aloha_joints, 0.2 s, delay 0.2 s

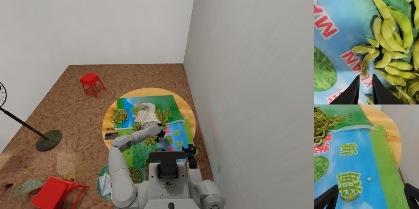R joints 31 -5 -3 125 -4 -27 -1, 441 -261 127, 92 -3 -39, -2 -100 4, 89. L joints 64 25 -95 -76 -54 -50 51, 601 2 29, 6 -4 -100, 41 91 -1, 18. Camera -52 54 1370, 64 -1 -76, -3 -100 0
[1.123, 0.429, -1.650, -1.324, -0.943, -0.880, 0.888, 0.20, 0.543, -0.081, -0.054, 2.180, -0.062, -0.464, -0.012, 0.99]

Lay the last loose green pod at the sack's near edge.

[1.111, 0.422, -1.655, -1.306, -0.958, -0.882, 0.869, 0.21, 0.543, -0.081, -0.054, 2.180, -0.062, -0.464, -0.012, 0.99]
